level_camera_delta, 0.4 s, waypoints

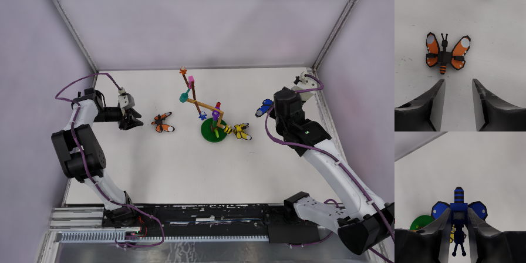R 258 687 478, 23 41 88, 90 27 -36, 21. L -263 832 514, 85 45 29, 32 1 -95, 33. Camera 968, -3 88 48, 100 3 0

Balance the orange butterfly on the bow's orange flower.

R500500500500500500479 L471547530500512495499
